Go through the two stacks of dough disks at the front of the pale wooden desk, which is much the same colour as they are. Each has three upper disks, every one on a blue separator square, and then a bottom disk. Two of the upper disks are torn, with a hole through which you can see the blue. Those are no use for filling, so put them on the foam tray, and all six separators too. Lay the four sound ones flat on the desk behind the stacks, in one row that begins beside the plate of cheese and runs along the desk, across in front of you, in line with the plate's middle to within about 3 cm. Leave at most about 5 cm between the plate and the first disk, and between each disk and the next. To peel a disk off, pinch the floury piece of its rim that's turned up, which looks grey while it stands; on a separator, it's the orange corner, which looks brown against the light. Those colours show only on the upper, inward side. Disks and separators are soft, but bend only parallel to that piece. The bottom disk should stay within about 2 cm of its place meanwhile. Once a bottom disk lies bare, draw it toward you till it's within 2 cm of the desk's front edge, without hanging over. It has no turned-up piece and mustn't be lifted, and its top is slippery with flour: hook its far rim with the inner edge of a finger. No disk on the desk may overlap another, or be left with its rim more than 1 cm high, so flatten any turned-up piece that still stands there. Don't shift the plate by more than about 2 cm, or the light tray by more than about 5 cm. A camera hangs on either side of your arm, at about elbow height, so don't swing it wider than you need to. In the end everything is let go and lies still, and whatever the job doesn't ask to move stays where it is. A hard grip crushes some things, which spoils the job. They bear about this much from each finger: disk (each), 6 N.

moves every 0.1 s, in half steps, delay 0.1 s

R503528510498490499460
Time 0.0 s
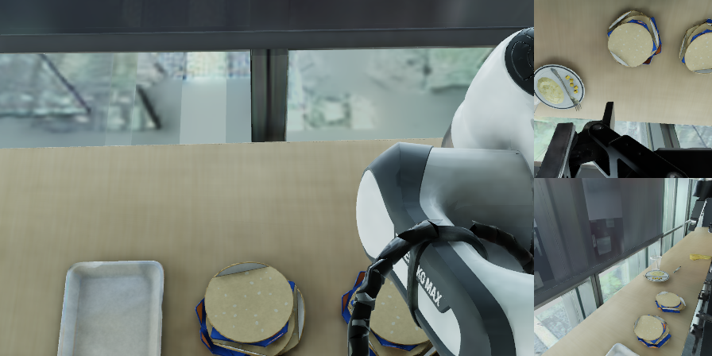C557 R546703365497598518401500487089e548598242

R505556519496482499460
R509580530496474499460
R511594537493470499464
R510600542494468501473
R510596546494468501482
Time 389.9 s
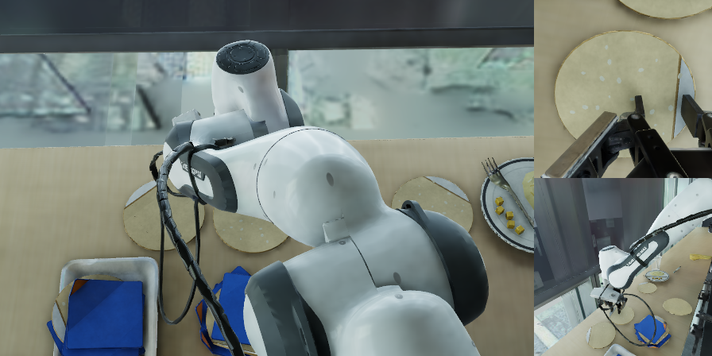C557 R491801432500600501475499597040e521677332

R498498496
R498498496
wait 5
R498460499
R498420499
R502384488
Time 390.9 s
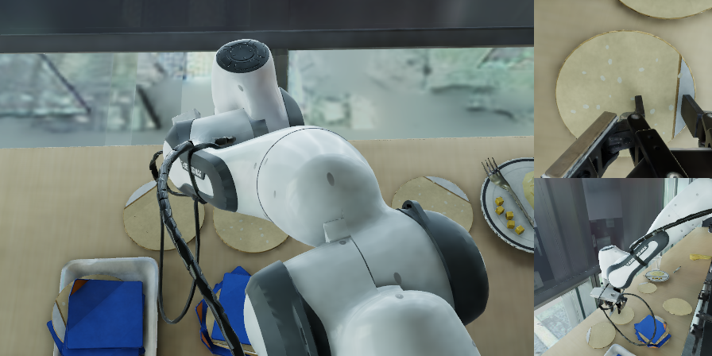C557 R491800433500600501475499597040e521675332

R506362474497498500500
R513388436496492499500
R518422404496486499500
R523454378496482499500
R520478398497484500500
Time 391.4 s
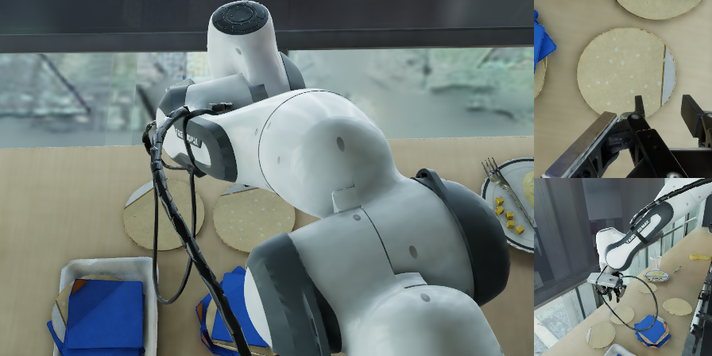C557 R490782430500600500473500596040e521659329

R522486395500482500500
R522486395502480501500
R523486388502476501500
R521484407502480501500
R520480404502480501500
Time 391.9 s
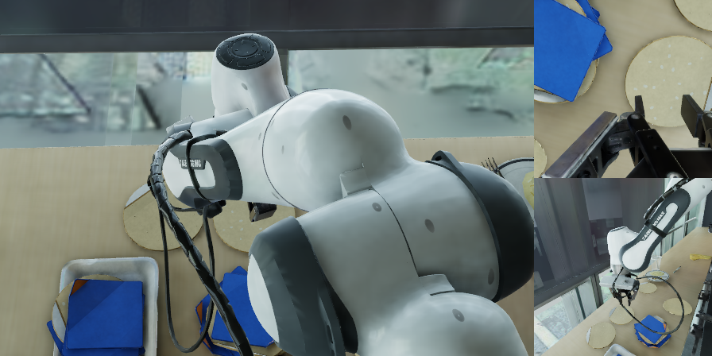C557 R493781414500600498465502594040e522645325

R523478401504480501500
R525480392504478501500
R521482409504482501500
R521480407504480501500
R523478403504480501500
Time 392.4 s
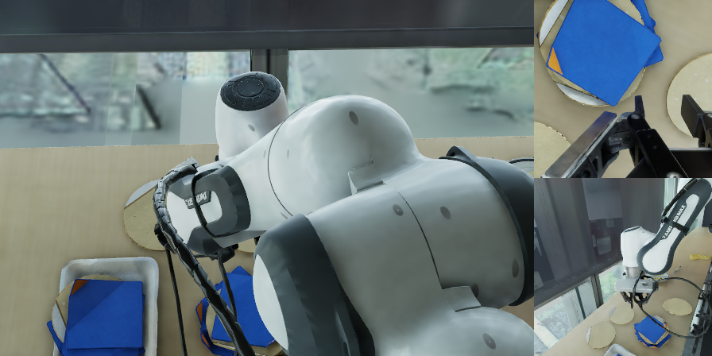C557 R495781399501600498456502590040e523635320

R524480399505478504500
R521480412505482504500
R519480421505482504500
R521478432504484501500
R520480439504486501500
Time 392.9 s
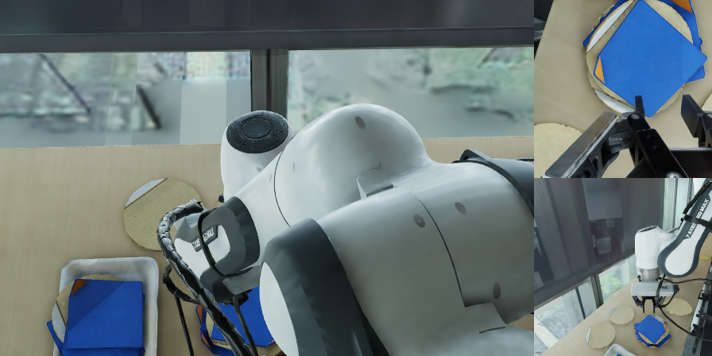C557 R497781385501600498448502586040e525628315

R517480447504488501500
R515482456506488502500
R513482462506488502500
R512484466506490502500
R511484470506490502500
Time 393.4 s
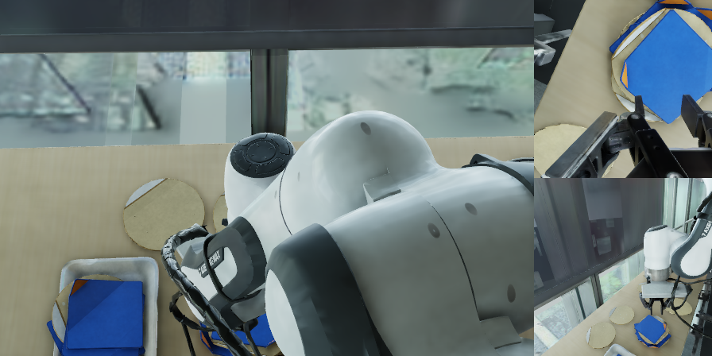C557 R498780377501600498444502583040e525625312

R510484472506492502500
R510484472505492504500
R510484477503492502500
R508484483504492501500e498480480
R509484489506494502500
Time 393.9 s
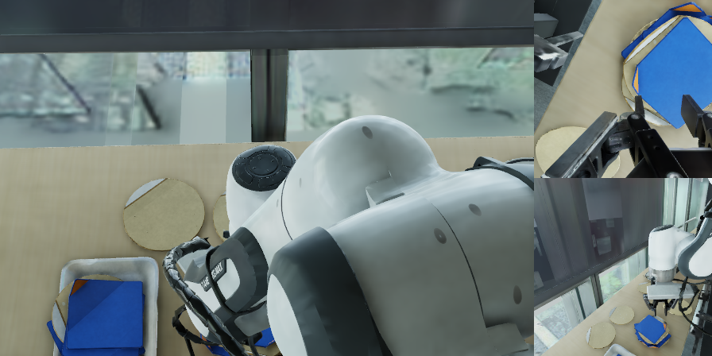C557 R499780374501600498442502582040e526623311

R509486492506496502500
R511486493506496502500
R511488493504496501500
R509488495
R507490495
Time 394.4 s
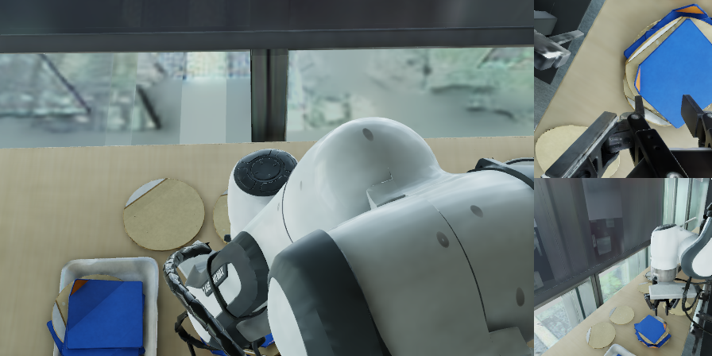C557 R499779373501600499441501581040e526622310

R501494498
R500498500
hold
R500504503
R500504503
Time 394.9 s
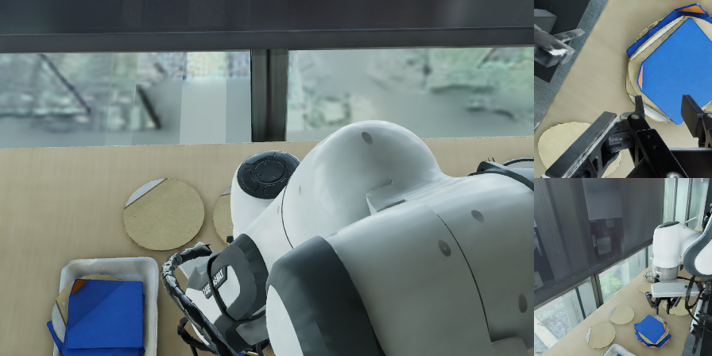C557 R500778372500600500440500580040e526621308

R500504503
R499504502
R499504502
R499504502
R499504502
R499504502
R499504502
R499504502
R499504502
R499504502
R499504502
R498502503
R499500504
R499500504
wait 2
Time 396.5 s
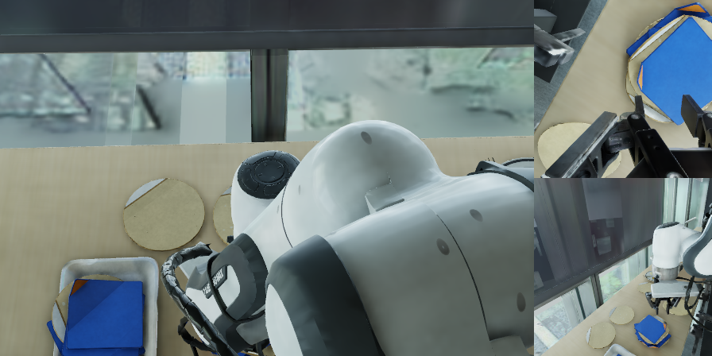C557 R500778372500600500440500580040e525621309

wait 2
R505526494
R507550488
R506550489
R507558491
R508554493502502501500
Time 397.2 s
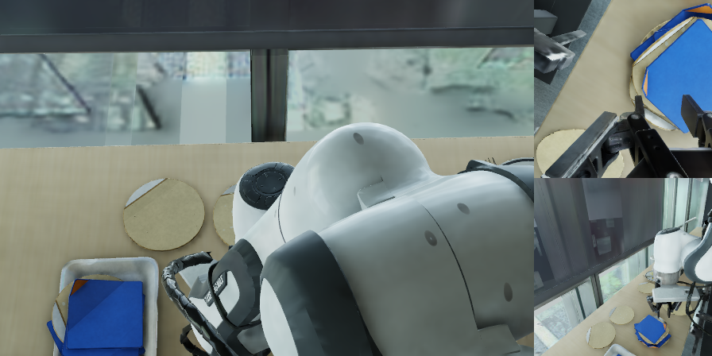C557 R500783371500600499440501580040e524624311

R507548498
R507544501
R505536504
R503530505
R503520505
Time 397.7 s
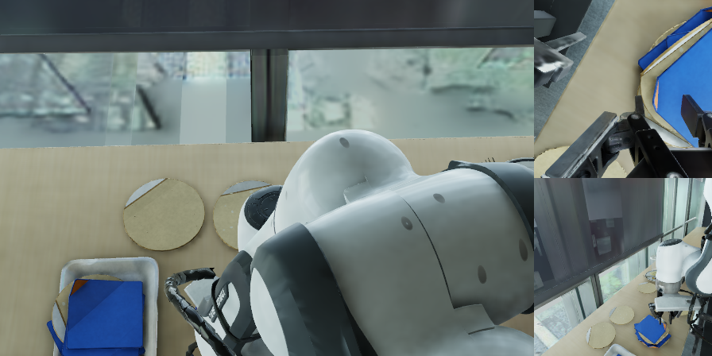C557 R501792369500600499441501580040e523630315

R503518505
R502516504
R502518504
R502520504
R502516504
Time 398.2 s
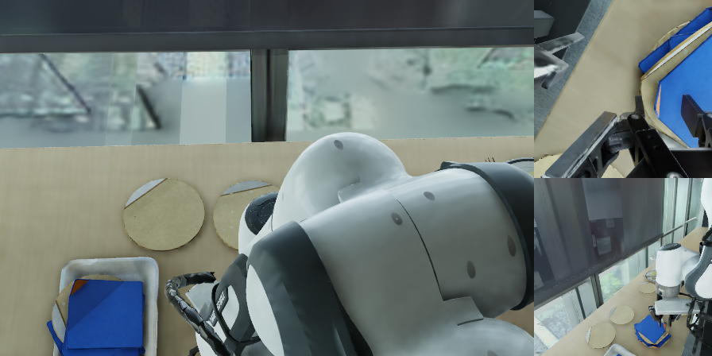C557 R501795369500600499441501580040e522632317

R502510504
R502504504
R502500504
R502498504
hold
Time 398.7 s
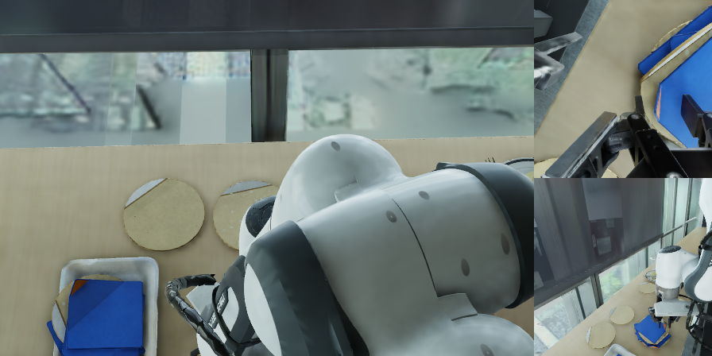C557 R501797370500600500441500580040e522634318

hold
hold
hold
R500500497500502500460
R500500497500502500460
R500500497500502500463
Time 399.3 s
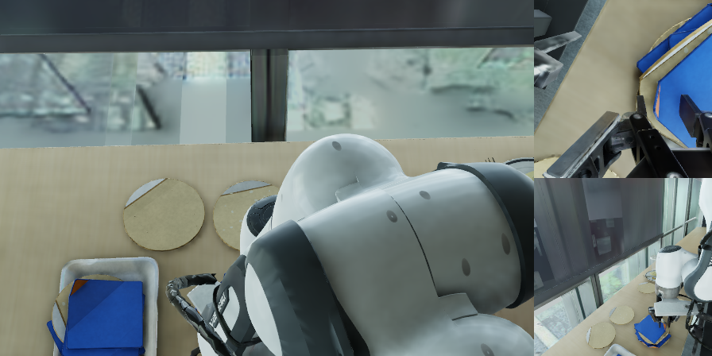C557 R501797370500600500441500581032e522634318

R500500497500502500473
R500500497500500500482
R500500497500500500491
hold
hold
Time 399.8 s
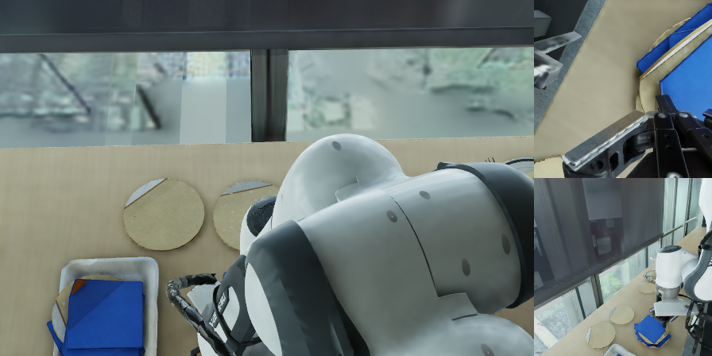C557 R501797370500600500441500581002e522634318

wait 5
R498474503
R494448508
R489420514
R486396514
R483374515
R480360515
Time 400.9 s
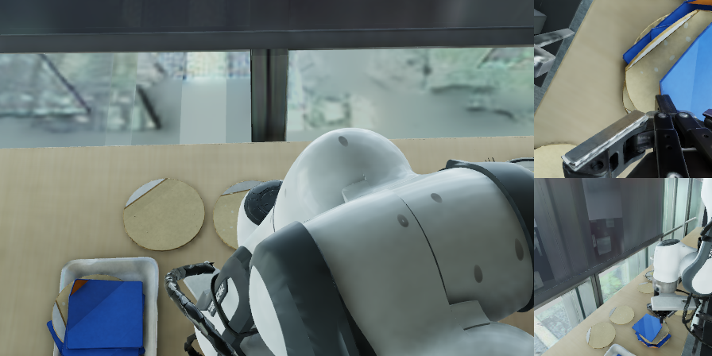C557 R500790374499600502441498581002e523629315

R479354514
R477352513
R477354513
R478356515
R483396509
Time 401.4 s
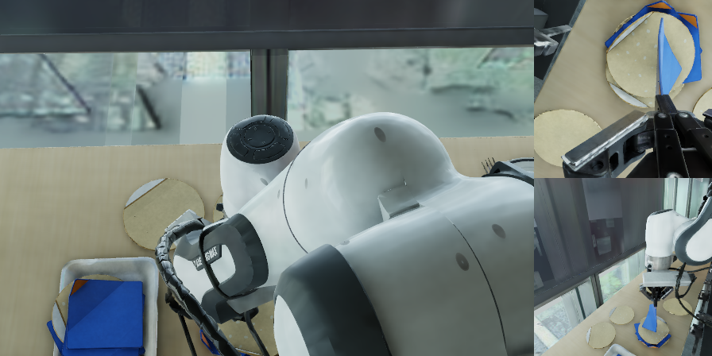C557 R496766380499600502441498581002e527617305

R489434501
R493470492
R495488491494500498498
R496492489493500499498
R495492491
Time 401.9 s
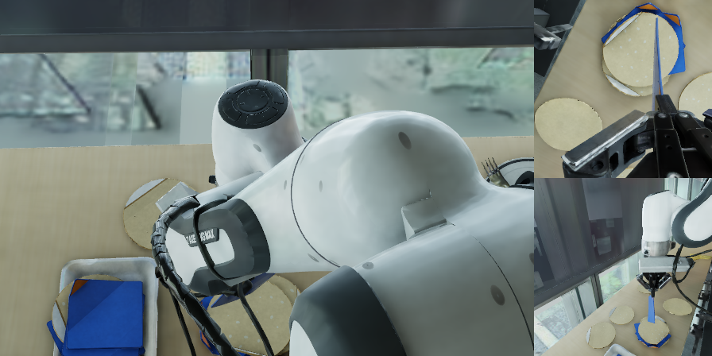C557 R495756381500600502441498581002e529613299

R495490496
R496490502
R498490503
R499494502
hold
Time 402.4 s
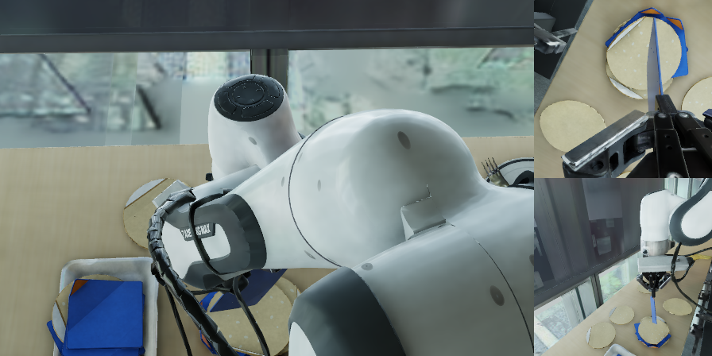C557 R494756380500600499442500581002e529613299

hold
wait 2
R478498483
R453496465
R432494451500498500498
R419494441
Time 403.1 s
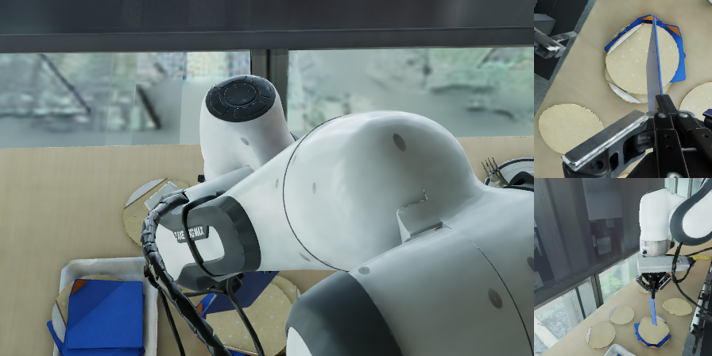C557 R490755379499600499440500580002e528612299

R419494438501500498498
R425494437
R428494440
R431494442
R432494444502502497498
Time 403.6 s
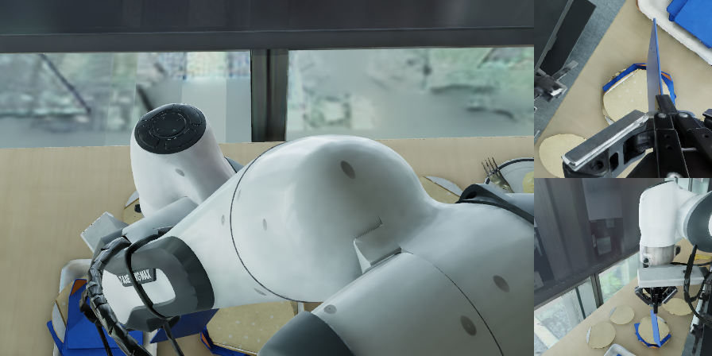C557 R473754368499600498438500578002e523611295

R430498450
R429502454
R430506462504502495498
R434524493
R436542523
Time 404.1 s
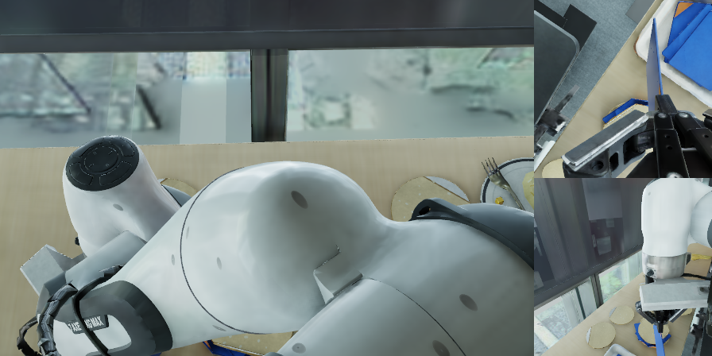C557 R458753357499600498437500577002e519612292

R446554542
R451570558
R451580568
R456576565
R452578569
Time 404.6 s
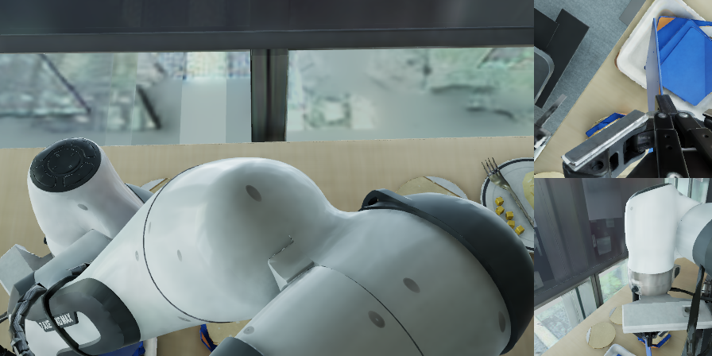C557 R449759362498600498437500577002e513618298

R453580572504502495498
R458574569504502495498
R457578570504502495498
R459582567504504495498
R461580566504502495498
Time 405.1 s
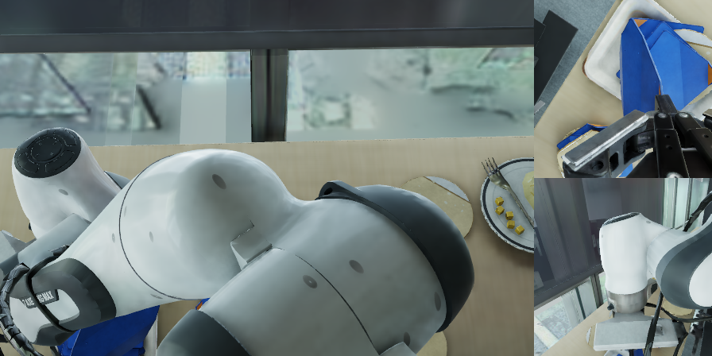C557 R441769371498600498437500577002e507629306

R472564554504502495498
R477556548505502494498
R481550543505502494498
R482546542505502494498
R485544539505502494498
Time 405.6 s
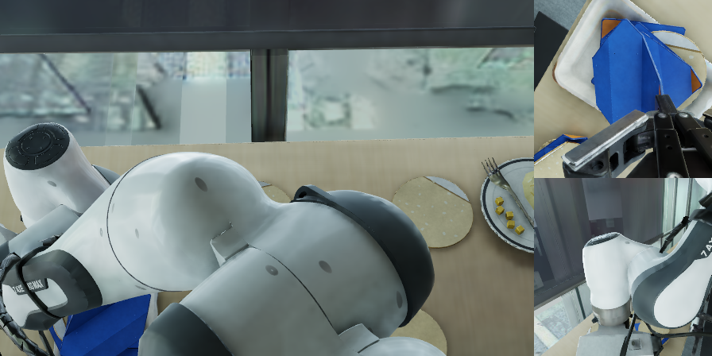C557 R436776378498600497437501578002e503639311

R488542534505502494498
R491540531507500495498
R492540529507500495498
R493538528505500494498
R495538529505502494498
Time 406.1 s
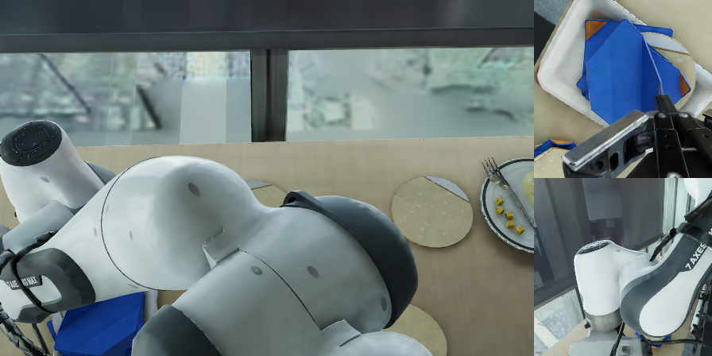C557 R433779381498600498437500578002e501644313

R497534526505502494498
R500530523507502495498
R503526518505500494498
R505524517505500494498
R506524515505500494498
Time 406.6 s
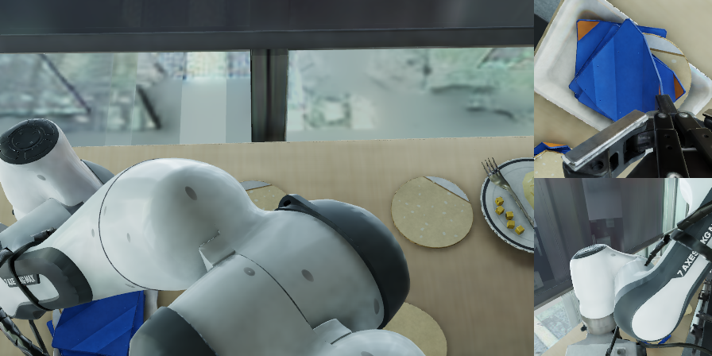C557 R432781382498600498437501578002e500647314

R506524515507500495498
R506522512505502497498
R501516508
R498508506
R496502505
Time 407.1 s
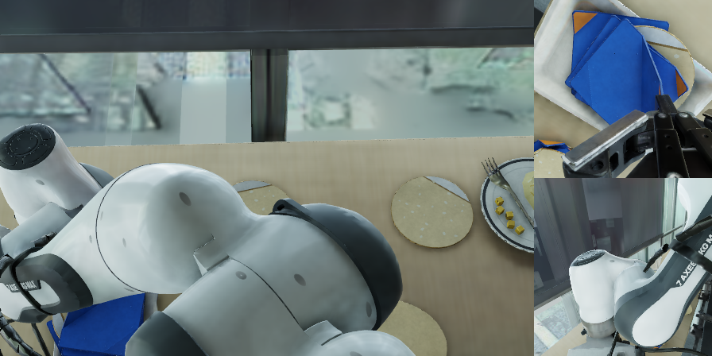C557 R433784384501600499437501578002e499649314

R496498505
R498496503
hold
hold
hold
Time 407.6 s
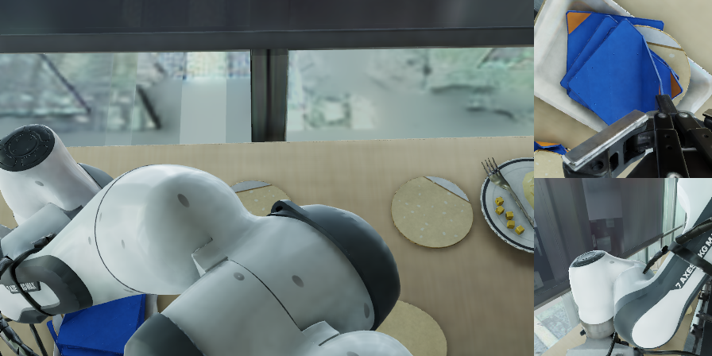C557 R432784385500600500438500578002e499650314

R502500497
R502500497
R502500497
R502500497
R502500497
R502500497
R502500497
R502500497
R502498497
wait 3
R501496498
R501496498498500499538
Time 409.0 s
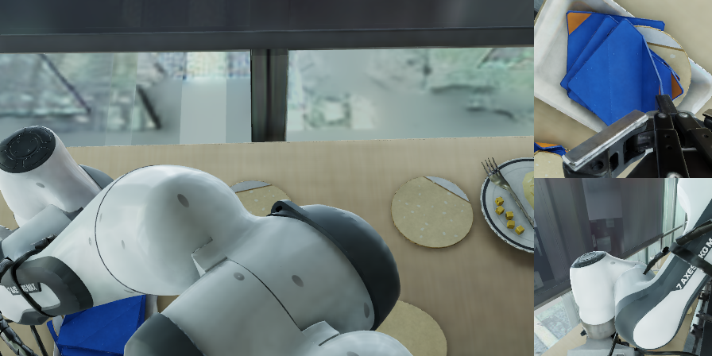C557 R432784384500600500438500578002e499650314

R501496498498500499538
R501496498498500499535
R501496498498500499526
R501496498498500499518
R501498498498500499509
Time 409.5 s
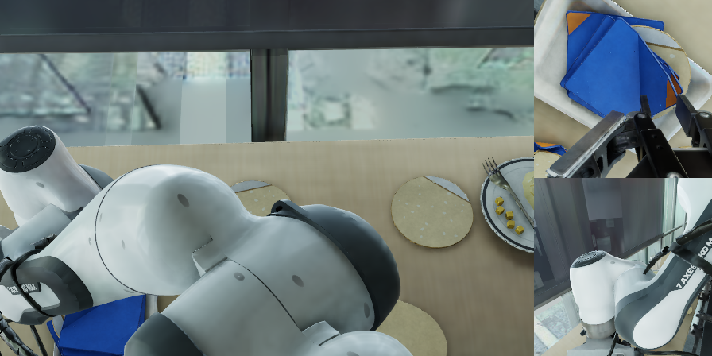C557 R432784384500600500438500578035e499650314

hold
hold
hold
hold
hold
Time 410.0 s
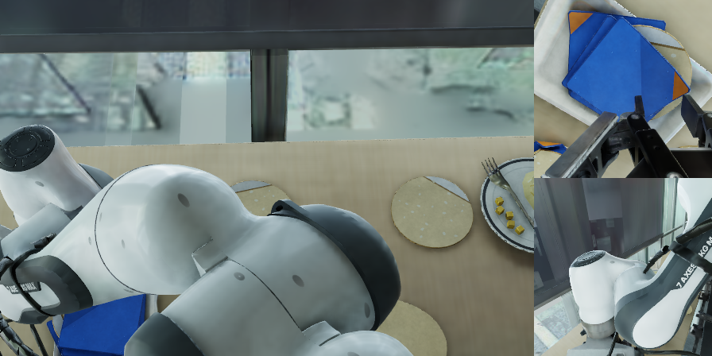C557 R432784384500600500438500578040e499649314

hold
hold
R499462504
R499424507500502500500
R530426498499516502500
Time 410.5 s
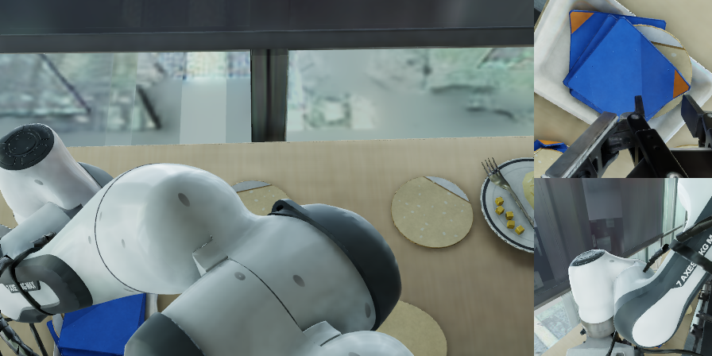C557 R432782384501600500438501578040e499648313

R558440485499530502500
R564470477499530502500
R579494468500534500500
R585506468502538501500
R569510471503534502500
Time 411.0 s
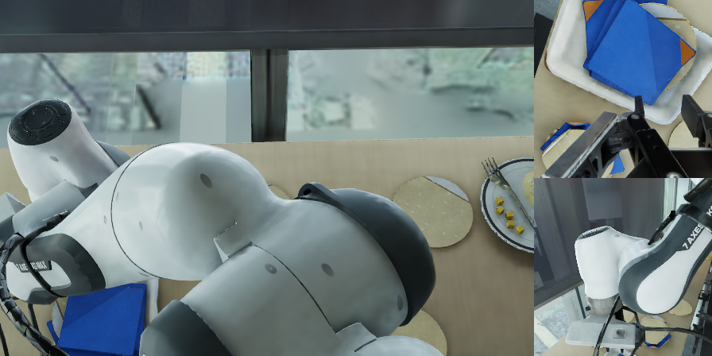C557 R441773384502600499451502587040e503639311

R574508472503536505500
R579506471503540505500
R567502477503534505500
R574502474505536504500
R577500474505540504500
